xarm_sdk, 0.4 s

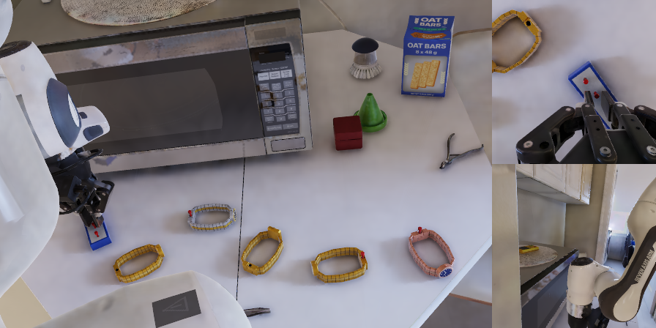R 461 301 36, -1 -1 -100, 3 100 -1, 18. Camera -101 -184 691, 71 23 -66, 17 -97 -15
arm.set_servo_cartesian([461.4, 300.7, 36.0, -179.6, -0.7, 178.2])
arm.set_gripper_position(175)

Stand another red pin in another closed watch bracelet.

arm.set_servo_cartesian([464.2, 302.0, 35.1, -180.2, 0.0, 178.1])
arm.set_gripper_position(171)
